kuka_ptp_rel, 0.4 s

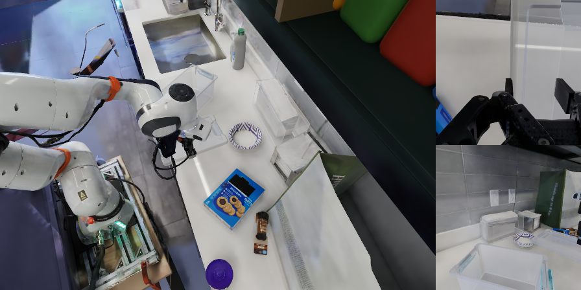R joints 2 -31 -4 -160 5 129 0, 347 9 128, -1 11 -99, 10 99 11, 52. Camera 183 -508 949, 28 48 -83, 86 -50 0

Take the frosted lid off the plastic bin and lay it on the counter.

PTP_REL {A1 1.76, A2 10.63, A3 -1.22, A4 -3.09, A5 2.61, A6 13.54, A7 -2.85}
GRIP(41.8)
